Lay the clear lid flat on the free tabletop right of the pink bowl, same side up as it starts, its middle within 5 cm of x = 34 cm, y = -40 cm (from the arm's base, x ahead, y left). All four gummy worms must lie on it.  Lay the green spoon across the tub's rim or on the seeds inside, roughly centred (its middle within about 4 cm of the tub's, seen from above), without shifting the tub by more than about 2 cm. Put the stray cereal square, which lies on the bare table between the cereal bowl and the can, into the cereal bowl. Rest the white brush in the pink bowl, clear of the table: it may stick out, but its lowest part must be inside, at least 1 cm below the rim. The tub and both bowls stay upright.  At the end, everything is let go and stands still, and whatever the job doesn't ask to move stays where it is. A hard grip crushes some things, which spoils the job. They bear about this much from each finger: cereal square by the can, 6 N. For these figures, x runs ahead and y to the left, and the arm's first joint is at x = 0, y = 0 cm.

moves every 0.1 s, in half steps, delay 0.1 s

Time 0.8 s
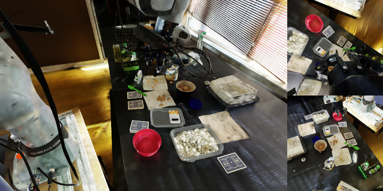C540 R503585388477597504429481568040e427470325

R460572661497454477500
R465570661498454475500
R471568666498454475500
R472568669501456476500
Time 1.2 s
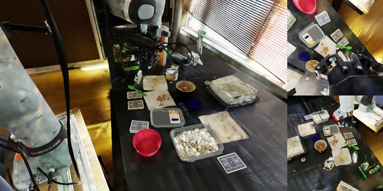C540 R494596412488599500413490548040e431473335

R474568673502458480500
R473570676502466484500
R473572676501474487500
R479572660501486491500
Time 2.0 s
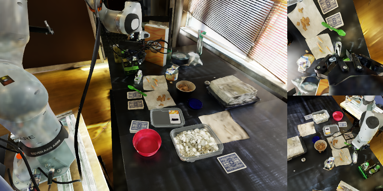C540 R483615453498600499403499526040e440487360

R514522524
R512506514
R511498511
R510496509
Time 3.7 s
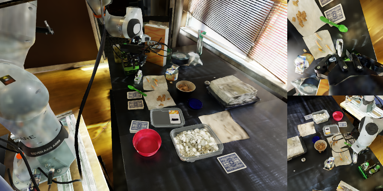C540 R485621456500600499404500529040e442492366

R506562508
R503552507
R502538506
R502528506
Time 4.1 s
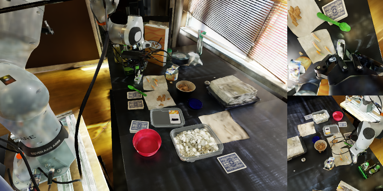C540 R486630457500600499404500529040e444496369

R502514504
R502506504
hold
hold
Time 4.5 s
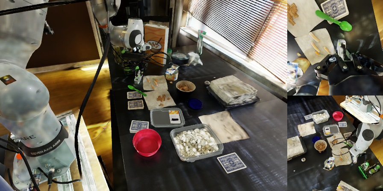C540 R486632457500600499404500529040e445498370

hold
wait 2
R500500500502502499460
R500500500502500499460
R499500498500500500464
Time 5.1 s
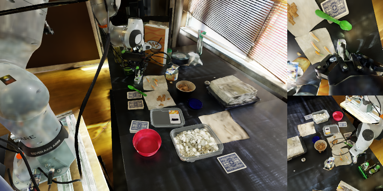C540 R486632458500600500405500530032e445498370

R498502496500500500474
R498502496500500500478
R498502496500500500478
R498502496500500500478
R498502496
R498502496
R498502496
R498502496
R500468494
R499434492
R503406445
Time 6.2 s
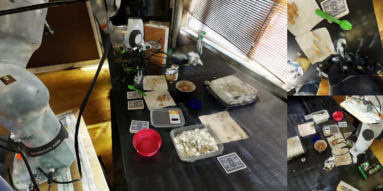C540 R486632458500600500405500530022e444497370

R505382396
R505394338495500504490
R504414299492496506490
R501438281487494510490
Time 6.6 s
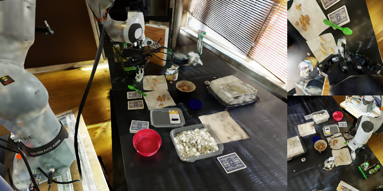C540 R490620444502600499405502531022e441488360

R496454279483494511490
R492462285481492512490
R492462289479492513490
R493460293477490512490
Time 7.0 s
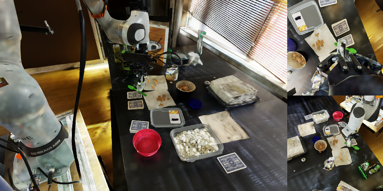C540 R493618412498599490405501530022e438478346

R498460295476490510490
R501458296476490510490
R502458298476490510490
R502458300478490509490
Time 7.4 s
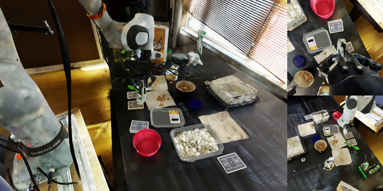C540 R494617386495597478404501528022e435474337

R505460301481490508490
R504460304486492508490
R504460304490494506490
R503464324495494504490
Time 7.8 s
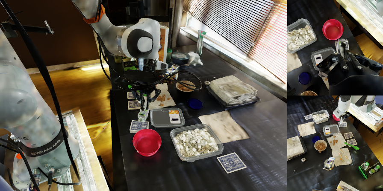C540 R497616356493595468403501526022e431471327

R503468343499494503490
R499478388
R502490426
R503492464504496498490
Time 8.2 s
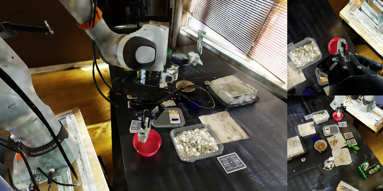C540 R497615333491593465403500525022e427469319

R505490485
R507486495
R509482496
R509482496
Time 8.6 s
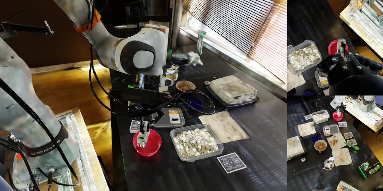C540 R496616330491594466403500525022e427469318

R509482496
R507486495
R503490497
R499494498
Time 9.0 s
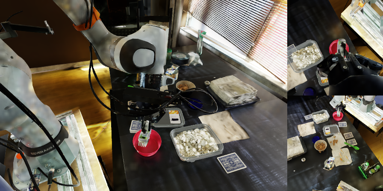C540 R498614330493594467403501524022e425469317

R496498500
R494502500
R493502499
R495502498
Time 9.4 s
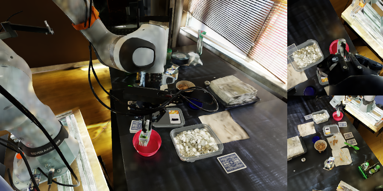C540 R498613330493594467403501523022e425469316

hold
hold
hold
hold
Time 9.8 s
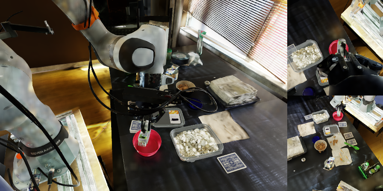C540 R497614330492594467403500523022e425469317

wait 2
R504520500
R504538498
R506552498
R508562499
R511560500
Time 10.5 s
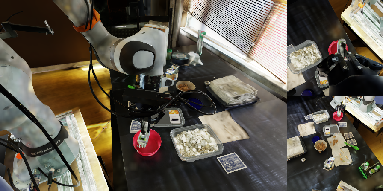C540 R497617329491594466403499523022e427469318

R511554500
R512544502
R513536501
R514526503
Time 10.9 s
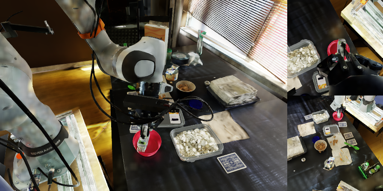C540 R496622329491594466403499523022e432470321

R516520502
R516516502
R516514502
R516514502
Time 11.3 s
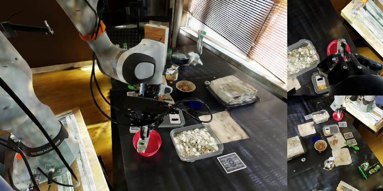C540 R496623329490594466403499523022e433471321

R516514502
R513512501
R511510500
R506506500
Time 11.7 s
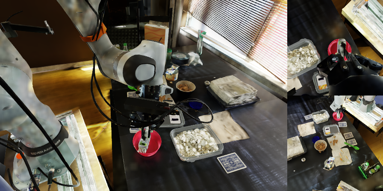C540 R498624329492594467403500524022e434471322

hold
hold
hold
hold
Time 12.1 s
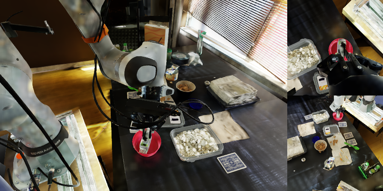C540 R498625329492594467403500524022e436472323

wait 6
R498496501500498500520
R498496501500498500520
R500472511500500500520
R501448519501500502511
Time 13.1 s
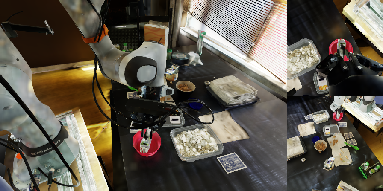C540 R499625329492594466403500523035e435471322

R499416555
R493390587
R478400632505526502500
R466422661509552501500
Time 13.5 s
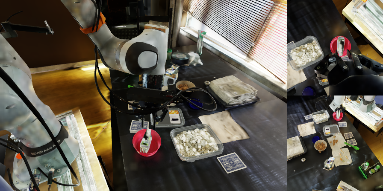C540 R500615337493594467403502524042e430470321

R458454673514582498494
R457480673516602498494
R460496666516616496500
R464504660513624495500
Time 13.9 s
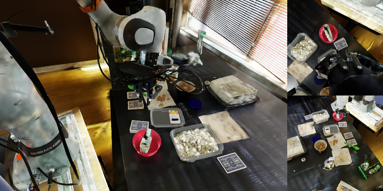C540 R495607365486597482425502566036e426469323

R467508656510626492500
R472512658510628487500
R470512659507628486500
R472512654505622485500
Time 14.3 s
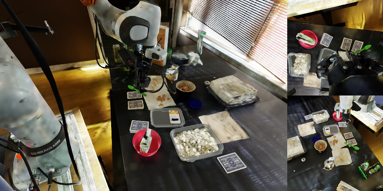C540 R491606384487599495472501596036e426470326

R476512616503590492500
R479516617501586493500
R486518588500564496500
R484522604498572494500
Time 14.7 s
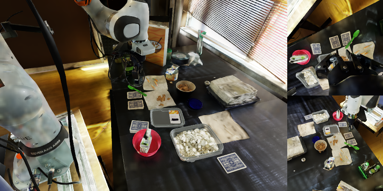C540 R487606404495600502526499597036e427471332

R488524587497558497500
R485560601494560496500
R485596610493562494500
R488638591494546496500
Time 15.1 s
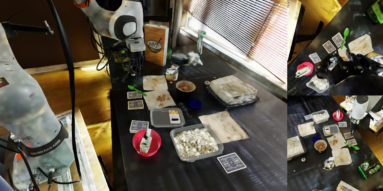C540 R485609417500600502555498584036e430474340

R490668571496528500500
R499662539497514503500
R506642521497508503500
R510606513
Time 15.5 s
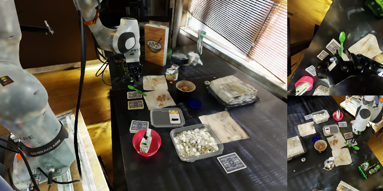C540 R483630424500600501564499577036e438482353

R507578512
R505554511
R501542508
R499534507
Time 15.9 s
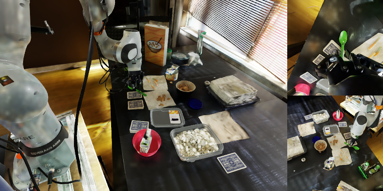C540 R484638425500600501564499577036e442487359

R498530505
R497526503
R497522503
R497520503
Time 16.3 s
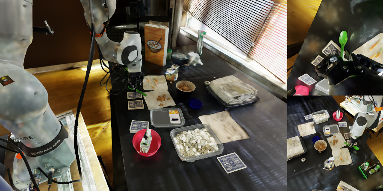C540 R484641425500600501564499577036e443488361

R497518503
R497516503
R498516501
R498512501
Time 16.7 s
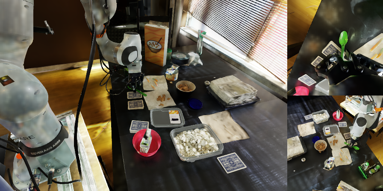C540 R484642425500600500565500576036e443489362

R501506502
hold
hold
hold
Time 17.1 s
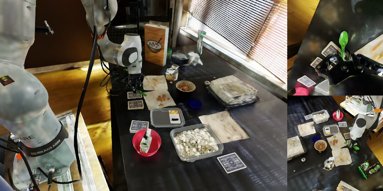C540 R484643426500600500565500576036e444490363

hold
hold
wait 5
R498496496500500500489
R498494496500500500489
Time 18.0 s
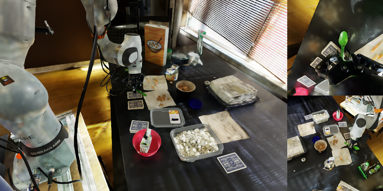C540 R484643426500600500565500576034e444490363

R497494497500500500467
R497496497498500501476
R497496497498500501478
R498496496498500501484
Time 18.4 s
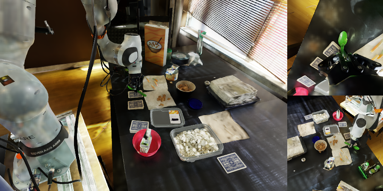C540 R484643426500600500565500576016e444490363

R498496496498500501484
R498496496498500501484
R498496496
R498496496
R498496496
R498496496
R499466498
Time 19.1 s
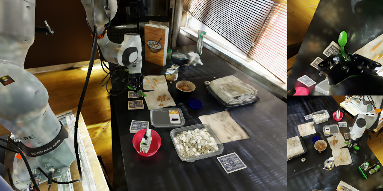C540 R484643426500600499565501576016e443489362

R500434500
R514394477
R528366452
R550384406503504501490
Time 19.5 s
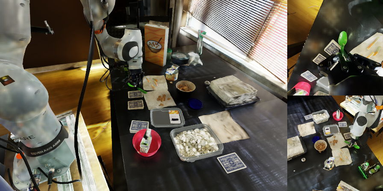C540 R485634425500600499565501576016e441486358

R566412367503508501490
R579450340503518501490
R584478330503526503490
R581492335505534502490
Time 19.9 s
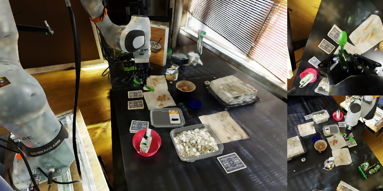C540 R499620405500600498573501569016e438477344

R582496341504540500490
R582494347506544500490
R586494350506548498490
R589492353506548498490
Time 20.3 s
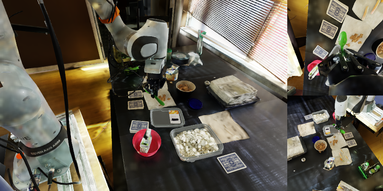C540 R512620380499600498587503549016e440475336

R591492353505548496490
R591494353505544496490
R594494355505540496490
R599494358504528498490
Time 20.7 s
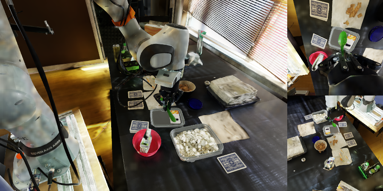C540 R525619356499600499597501526016e443475331

R606496357504516498490
R598508371502506499490
R591520385
R574534416
